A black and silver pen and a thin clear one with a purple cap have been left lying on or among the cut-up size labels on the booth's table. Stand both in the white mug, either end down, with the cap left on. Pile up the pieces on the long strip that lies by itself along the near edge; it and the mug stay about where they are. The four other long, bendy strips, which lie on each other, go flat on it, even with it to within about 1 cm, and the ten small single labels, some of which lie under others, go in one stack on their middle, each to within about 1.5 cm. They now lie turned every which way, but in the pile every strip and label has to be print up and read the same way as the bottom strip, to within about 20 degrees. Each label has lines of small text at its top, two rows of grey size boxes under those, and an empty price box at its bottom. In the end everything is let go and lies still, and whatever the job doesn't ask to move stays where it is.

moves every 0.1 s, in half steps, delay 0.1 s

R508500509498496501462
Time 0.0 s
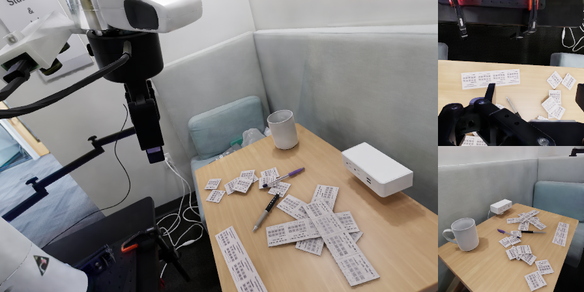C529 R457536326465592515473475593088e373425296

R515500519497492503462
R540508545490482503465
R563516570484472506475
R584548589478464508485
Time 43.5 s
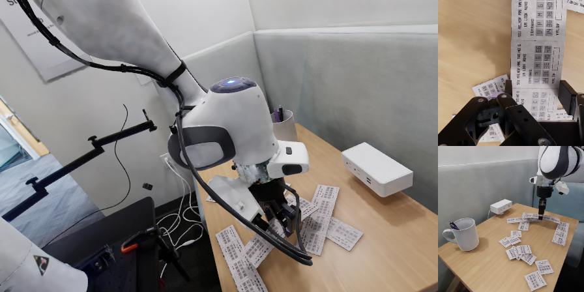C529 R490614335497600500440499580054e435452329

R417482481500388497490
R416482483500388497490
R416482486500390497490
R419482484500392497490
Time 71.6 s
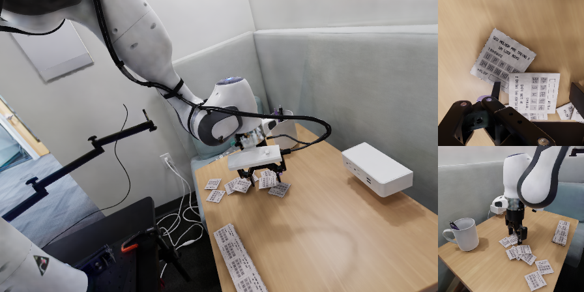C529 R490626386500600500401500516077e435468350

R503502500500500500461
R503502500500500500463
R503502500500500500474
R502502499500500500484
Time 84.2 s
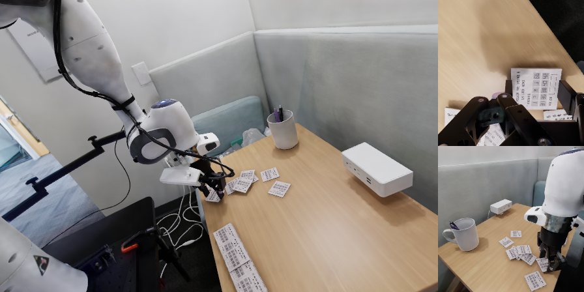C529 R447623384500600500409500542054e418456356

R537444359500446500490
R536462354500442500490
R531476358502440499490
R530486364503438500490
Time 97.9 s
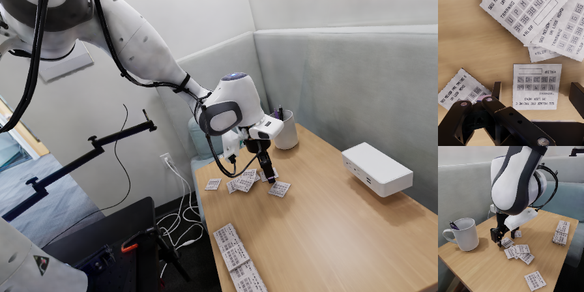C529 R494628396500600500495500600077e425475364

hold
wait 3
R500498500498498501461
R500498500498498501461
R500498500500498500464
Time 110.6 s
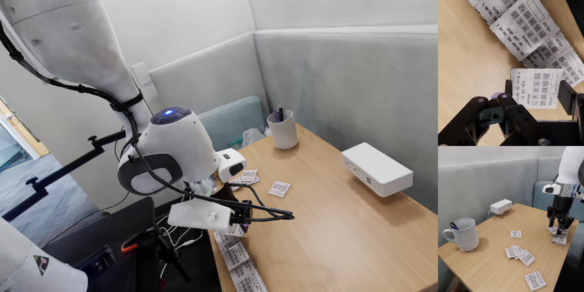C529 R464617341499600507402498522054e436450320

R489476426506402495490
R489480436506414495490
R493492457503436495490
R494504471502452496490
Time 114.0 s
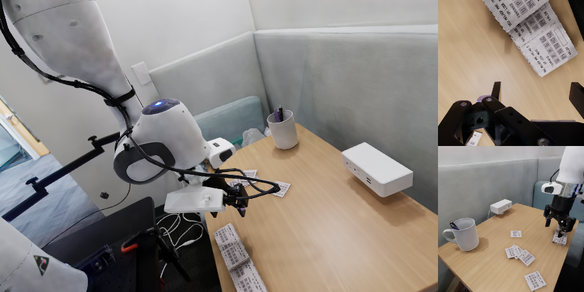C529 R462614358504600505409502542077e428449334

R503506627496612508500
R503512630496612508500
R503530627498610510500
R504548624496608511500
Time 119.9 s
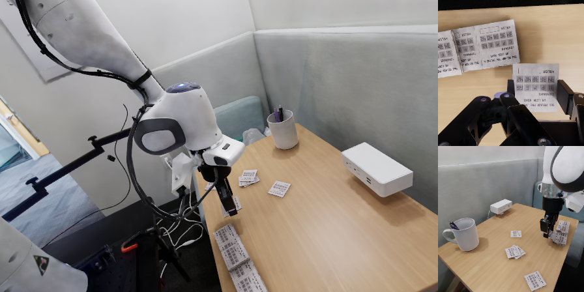C529 R463614357493600496480502598050e418449349

R490494368500476516490
R492496374501478514490
R495506403500482513490
R499516426502486512490
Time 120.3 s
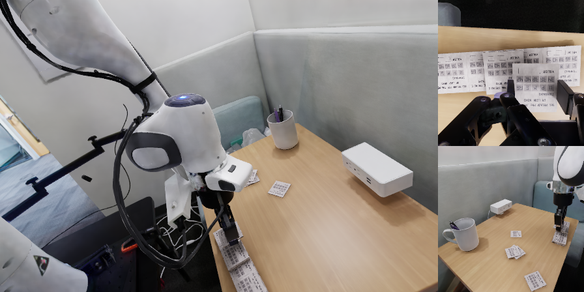C529 R461614334487599494470502595050e423448340

R503522459502490509490
R503530482502492506490
R503530495502494506490
R508528501501494504490
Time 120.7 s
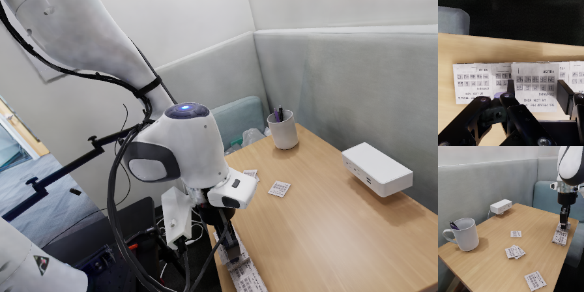C529 R460616329484599494467501594050e426448338

R514522501
R517518502
R518514500
R517514499
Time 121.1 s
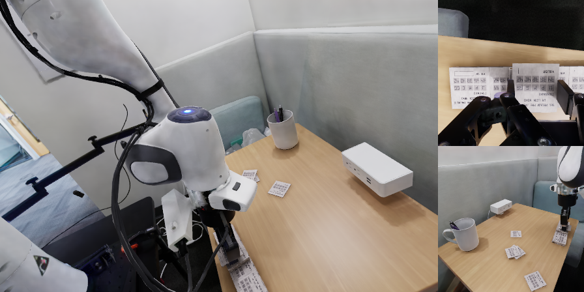C529 R459617329484598494466501594050e428450338

R517514499
R514512499
R509510498
R503506500
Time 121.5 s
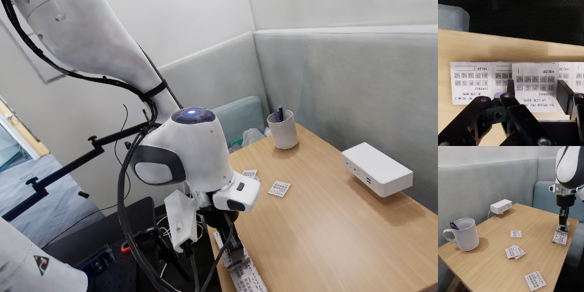C529 R462619329484599493465501594050e429451338

hold
R497498503
R495496504
R497496503
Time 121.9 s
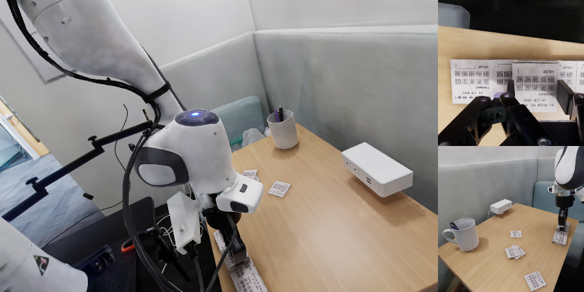C529 R462619329484598493465501594050e429452339

R497496503
R498496501
R498496501
R500496503
R500496503
R500496503
R501496502
R500496500
hold
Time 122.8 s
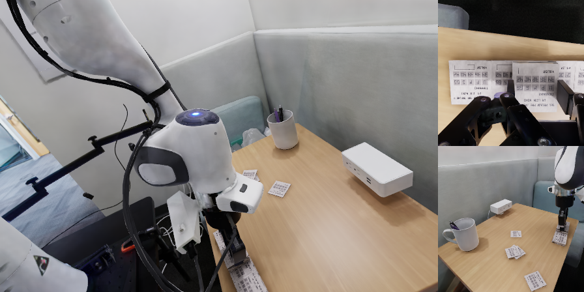C529 R462619329483598494465500594050e429451338

hold
hold
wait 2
R497498497500500500527
R497496497500500500527
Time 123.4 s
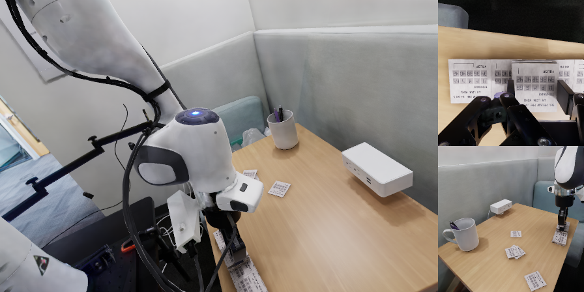C529 R462619329483598494465500594050e429451338

R500488510500504497527
R504478520500508497518
R512472555501518494509
R517470587501526494500
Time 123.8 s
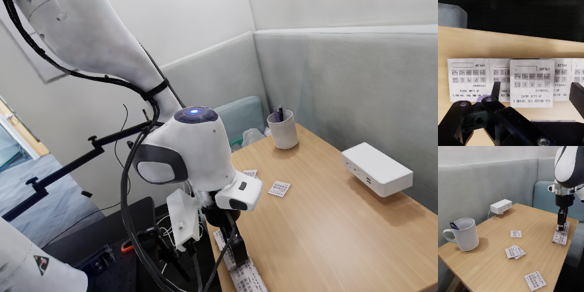C529 R462617331484599495468499595077e427450339

R523478619501536492500
R528488638500540490500
R532498642500544490500
R536506641497546490500
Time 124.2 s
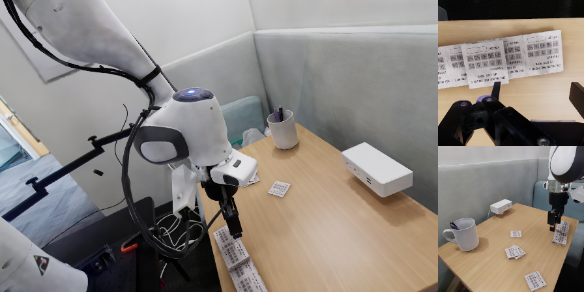C529 R465613350488599500484498599077e422448343

R539512639495546491500
R542518636495546491500
R544526635492546491500
R544530635492546491500
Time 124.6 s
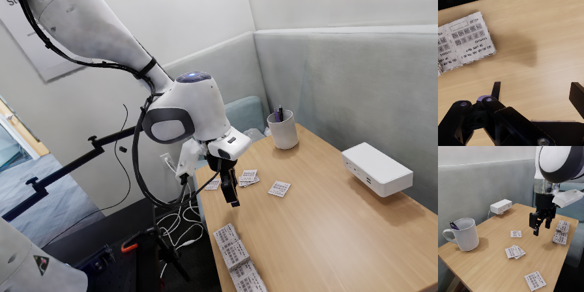C529 R468611369492600503503497600077e417450350

R545546634491546489500
R544560632491544489500
R543574615490540490500
R539584598490534490500
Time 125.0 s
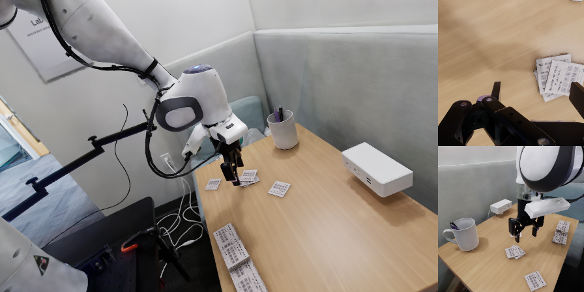C529 R472613390496600504525498597077e413456359

R533580566491524492500
R527574540492516494500
R521558519493510495500
R518544509495508497500
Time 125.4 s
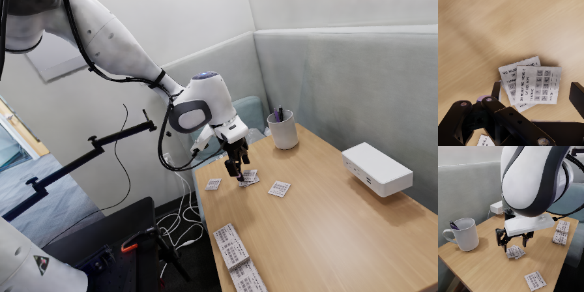C529 R475622400499600501535499594077e412466368

R512532505496506498500
R509524505
R505522503
R504520502
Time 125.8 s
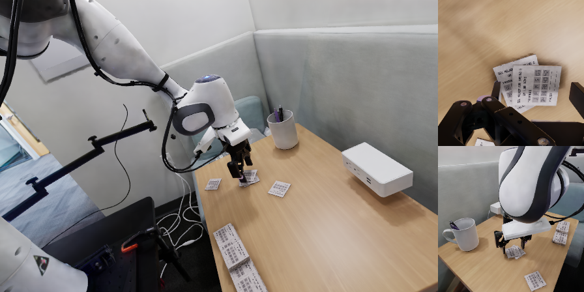C529 R476623400499600501536499593077e412469369

R504520502
R504520502
R503516500
R503508500
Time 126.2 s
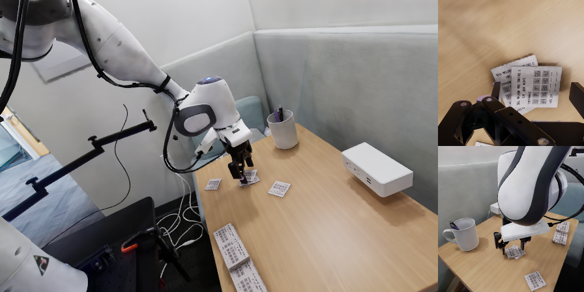C529 R477626401499600500538500593077e413471370

hold
hold
R498494501
R497496500
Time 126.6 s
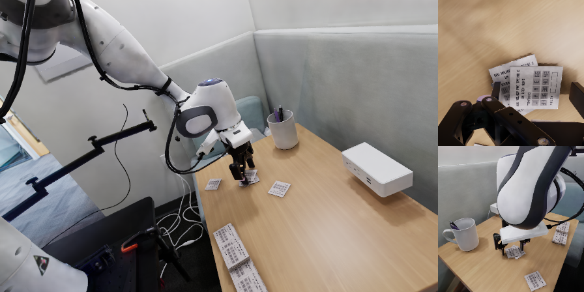C529 R477626401500600500538500593077e412472371

R497496497
R497496497
R497498497
R497498497
R497498497
R497498497
R497498497
R497498497
R497498497
R499496498
R499496498
R498496501
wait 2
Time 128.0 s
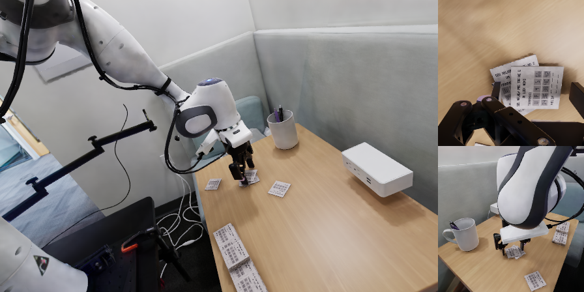C529 R477626400500600499538501593077e412472371

hold
hold
hold
hold
R500500500500500500461
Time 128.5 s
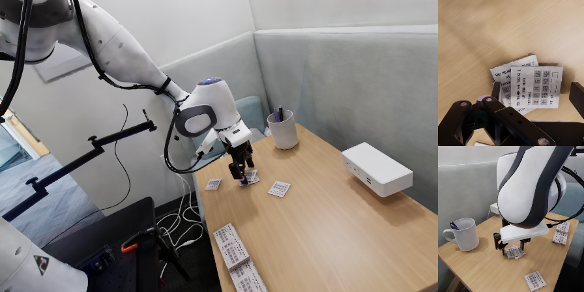C529 R477626400500600500538500593077e412471370

R500500500500500500461
R500500500500500500464
R500500500500500500474
R500500500500500500484
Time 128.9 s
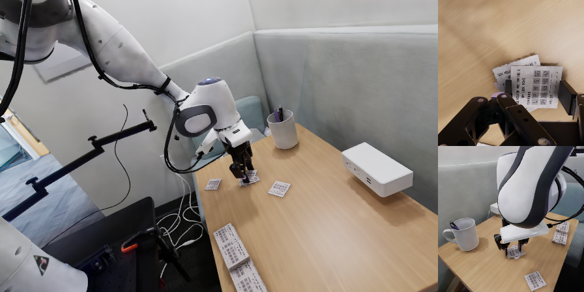C529 R477625400500600500538500593054e412471370

R500502500500500500485
R500502500500500500485
R500492500
R499482498500498500490
R497458484500484500490
R493434469500470500490
R488424438500444500490
